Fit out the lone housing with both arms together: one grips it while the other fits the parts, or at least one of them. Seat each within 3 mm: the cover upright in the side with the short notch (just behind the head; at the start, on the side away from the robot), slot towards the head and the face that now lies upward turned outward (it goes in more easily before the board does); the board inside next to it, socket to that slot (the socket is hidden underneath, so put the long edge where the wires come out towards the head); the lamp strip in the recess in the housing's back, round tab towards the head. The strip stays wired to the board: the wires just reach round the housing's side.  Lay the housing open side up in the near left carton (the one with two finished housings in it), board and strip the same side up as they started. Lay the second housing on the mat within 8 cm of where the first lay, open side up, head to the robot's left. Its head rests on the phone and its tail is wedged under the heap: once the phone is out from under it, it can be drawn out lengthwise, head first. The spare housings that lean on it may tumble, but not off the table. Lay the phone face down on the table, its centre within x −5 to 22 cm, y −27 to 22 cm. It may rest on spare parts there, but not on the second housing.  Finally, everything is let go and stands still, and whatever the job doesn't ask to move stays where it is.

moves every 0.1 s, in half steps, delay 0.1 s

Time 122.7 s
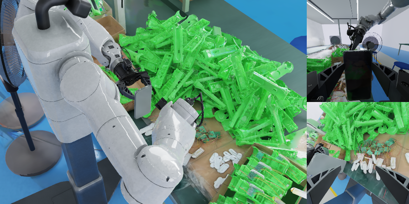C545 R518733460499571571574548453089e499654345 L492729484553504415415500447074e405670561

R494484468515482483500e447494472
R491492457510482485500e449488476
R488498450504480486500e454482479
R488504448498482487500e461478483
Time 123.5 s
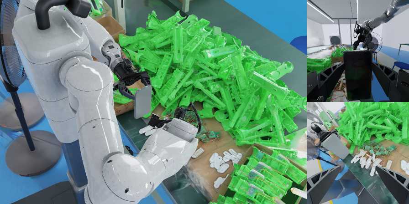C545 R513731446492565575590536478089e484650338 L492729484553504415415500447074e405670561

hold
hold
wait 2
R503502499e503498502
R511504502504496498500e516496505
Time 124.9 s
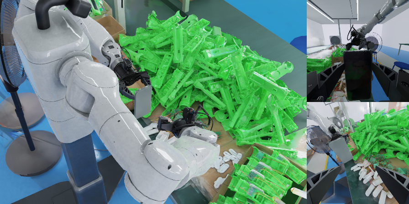C545 R518732456472543586595528517089e504653349 L492729484553504415415500447074e405670561

R468518548540466497500e548572556
R462520542540470497500e533580553
R459522536540474497500e519582549
R456526525537480497500e506580544
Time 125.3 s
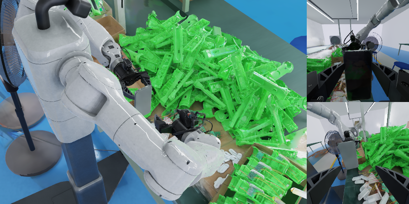C545 R512735465453519586588515545089e513667359 L492729484553504415415500447074e405670561

R459528517533484497500e497572538
R463526510525488497500e491560530
R473520509519494500500e489546521
R482512506512496500500e492528514
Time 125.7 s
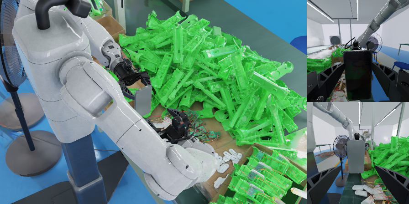C545 R504739468444502583583502556089e513679366 L492729484553504415415500447074e405670561

R493506503e497512505
hold
hold
hold
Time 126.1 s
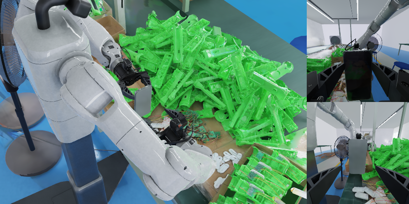C545 R503741468443499582582500557089e512683368 L492729484553504415415500447074e405670561

hold
R492500509
R486500519
R481498526
R479496527
R480498525
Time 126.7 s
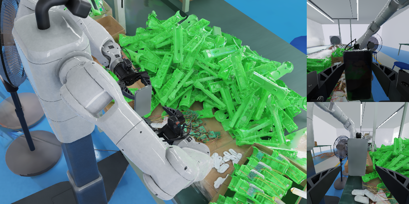C545 R500741472443499582582499557089e512684369 L492729484553504415415500447074e405670561

R481498523
R482498522
R483496520e491512499
R486498519499500502500e488514500
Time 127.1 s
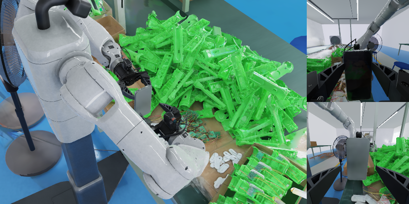C545 R497741476443499582582500557089e512685370 L492729484553504415415500447074e405670561

R488496519
R490496515
R489496514
R489498514
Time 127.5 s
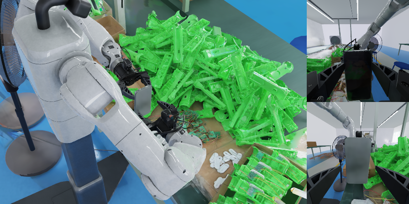C545 R495741479443499582582500557089e511687370 L492729484553504415415500447074e405670561

R490498513
R491498511
R492498509
R492498509
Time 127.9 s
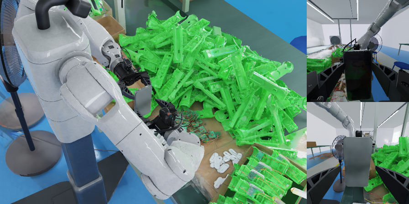C545 R494740482443499582582500557089e511688371 L492729484553504415415500447074e405670561

R492500509
R492500509
R492498509
R492498509
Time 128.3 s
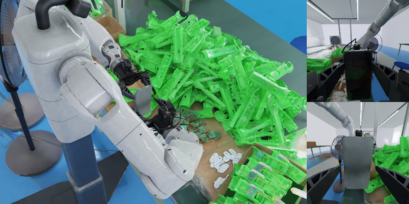C545 R493741483443499582582500557089e511689372 L492729484553504415415500447074e405670561

R492498509
R493498507
R493498507
R492498509
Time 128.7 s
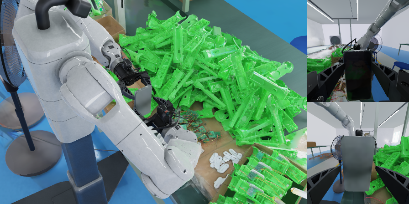C545 R492741485443499582582500557089e511689373 L492729484553504415415500447074e405670561

R492498509
R494498506
R498498503
hold
